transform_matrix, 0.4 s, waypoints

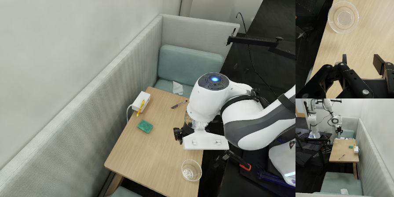R 371 162 215, -7 -3 -100, 84 54 -7, 54. Camera 393 496 787, 33 -58 -75, -84 -54 5
matrix: -0.536 0.842 -0.067 0.371 0.844 0.536 -0.025 0.162 0.014 -0.070 -0.997 0.215; gripper: 0.054

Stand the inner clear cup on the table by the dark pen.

matrix: -0.180 0.984 -0.002 0.298 0.984 0.180 0.001 0.207 0.001 -0.002 -1.000 0.122
